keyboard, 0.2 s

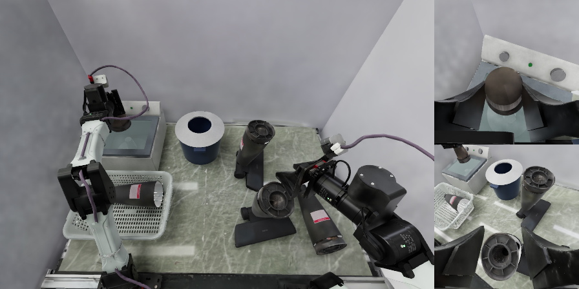R 202 478 300, -52 22 83, 85 14 50, 63. L -434 616 685, -30 39 87, 94 -2 34, 56. Camera 867, 2 78 63, 100 -2 0

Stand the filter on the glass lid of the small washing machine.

R> d12 f5 s17 i1 q2 l6 L> f8 w1 i1 x21
